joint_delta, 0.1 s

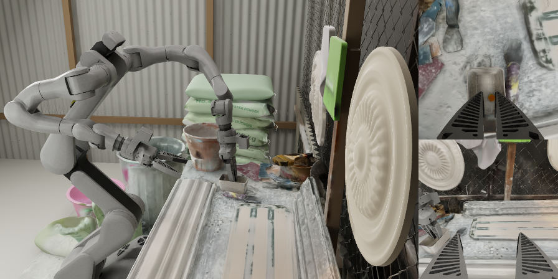R joints -128 3 8 -164 6 -17 5, 343 -258 217, 94 -1 -35, -1 -100 -1, 118. L joints -48 13 124 -80 -161 30 46, 531 -4 55, 17 -5 -99, -23 -97 1, 24. Camera 608 -1699 865, -10 93 -34, 99 11 0

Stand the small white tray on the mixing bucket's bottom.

L483510495486482500515499
